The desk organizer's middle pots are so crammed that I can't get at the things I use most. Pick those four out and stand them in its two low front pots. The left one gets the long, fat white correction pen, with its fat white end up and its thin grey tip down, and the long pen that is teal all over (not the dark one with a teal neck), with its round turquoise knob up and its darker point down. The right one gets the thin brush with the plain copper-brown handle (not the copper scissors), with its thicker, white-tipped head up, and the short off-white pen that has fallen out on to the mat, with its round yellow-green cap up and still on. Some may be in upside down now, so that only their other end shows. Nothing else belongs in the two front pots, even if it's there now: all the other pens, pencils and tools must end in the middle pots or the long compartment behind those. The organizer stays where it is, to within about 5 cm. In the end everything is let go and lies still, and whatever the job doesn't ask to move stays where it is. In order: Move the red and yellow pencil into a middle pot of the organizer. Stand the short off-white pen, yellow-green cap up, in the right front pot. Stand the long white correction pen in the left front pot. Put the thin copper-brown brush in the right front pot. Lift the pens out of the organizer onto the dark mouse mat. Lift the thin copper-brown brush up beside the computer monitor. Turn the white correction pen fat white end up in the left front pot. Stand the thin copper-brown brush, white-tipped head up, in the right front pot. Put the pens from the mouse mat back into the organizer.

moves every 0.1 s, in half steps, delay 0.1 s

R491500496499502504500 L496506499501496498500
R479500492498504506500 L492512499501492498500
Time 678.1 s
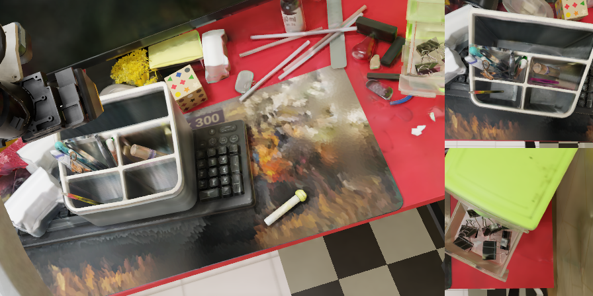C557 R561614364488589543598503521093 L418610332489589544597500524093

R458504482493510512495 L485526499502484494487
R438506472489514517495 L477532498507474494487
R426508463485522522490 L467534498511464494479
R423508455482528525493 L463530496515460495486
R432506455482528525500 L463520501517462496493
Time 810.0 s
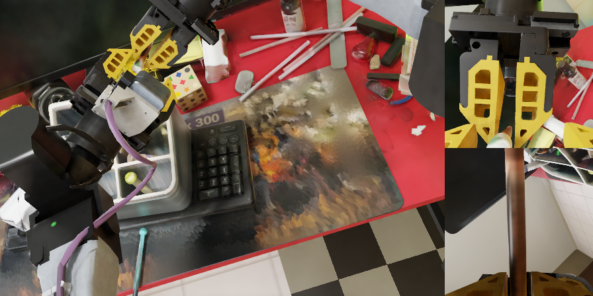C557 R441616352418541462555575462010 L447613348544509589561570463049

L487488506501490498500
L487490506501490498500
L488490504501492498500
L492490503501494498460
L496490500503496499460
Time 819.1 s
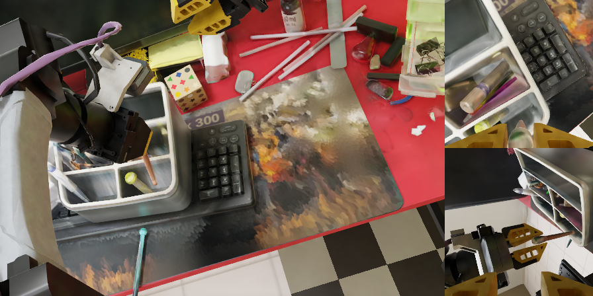C557 R457612361414544475543590509022 L435638337520593530588496453012

L500510506510498502490
L500512506510498502490
L502512505510498502490
L502510505510498502490
L502510505510498502490
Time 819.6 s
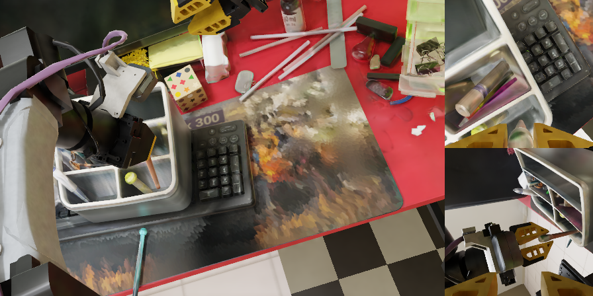C557 R457612361414544475543590509022 L435641337520593530588496453012

L502512505510498502490
L502512505508498501490
L502512505508498501490
L502512505510498502490
L503512503510498502490
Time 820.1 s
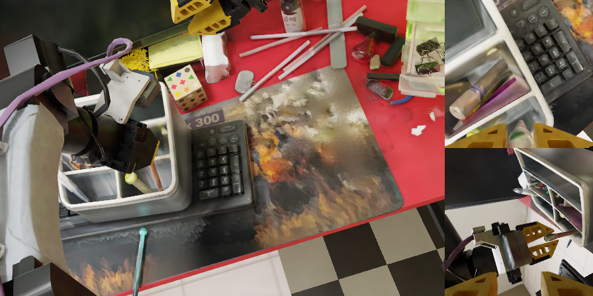C557 R457612361414544475543590509022 L435644337520593531588496454012

L503512503510498502490
L502512505510498502490
L502512507508498501490
L502512505508498501490
L504512506510498502490
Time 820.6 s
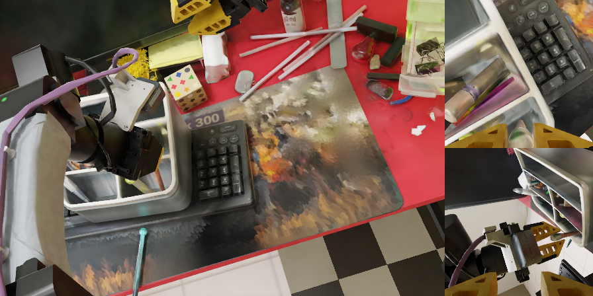C557 R457612361414544475543590509022 L436647336520593531589496454012

L505514504508498501490
L503514503508498501490
L502512507510498502490
L502512505510498502490
L502512505510498502490
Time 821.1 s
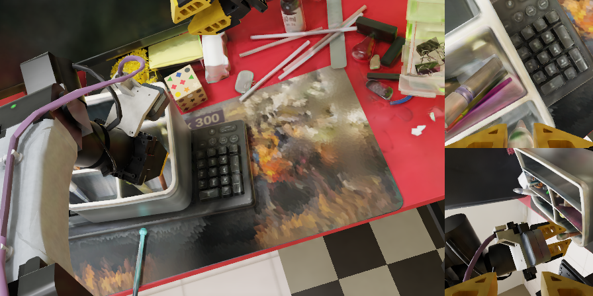C557 R457612361414544475543590509022 L436651335520593530589496454012

L502512505510498502490
L502510507509498504490
L502508507509498504490
L500504506510498502490
L500502506508498501490
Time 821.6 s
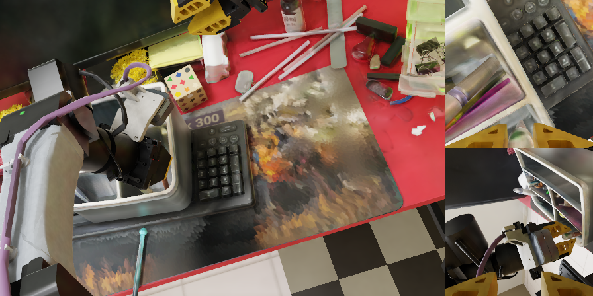C557 R457612361414544475543590509022 L437653335520593531588496453012

L500500504508498501490
L500500504508498501490
L499500504508498501490
L500500504508498501490
L500498504506498500490
L500496506
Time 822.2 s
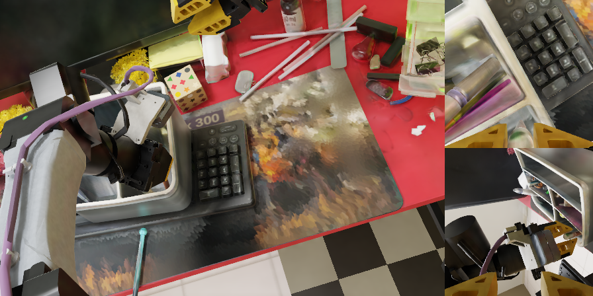C557 R457612361414544475543590509022 L437653335519592533589498454012

L499498504
hold
hold
hold
L503500499500500500520
L503500499500500500520
